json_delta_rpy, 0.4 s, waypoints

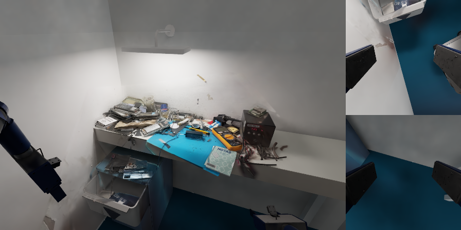R 570 -401 -212, 75 -2 -66, 0 -100 3, 86. L 461 386 91, 18 5 -98, -53 -84 -14, 86. Base. Head 0 28. Camera 110 -1 536, 89 1 -46, 1 -100 -1

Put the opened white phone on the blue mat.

{"left": {"position": {"x": -0.1, "y": -0.1, "z": -0.2}}, "base": {"forward": 19.9, "left": -0.1, "turn_left": -2.0}}
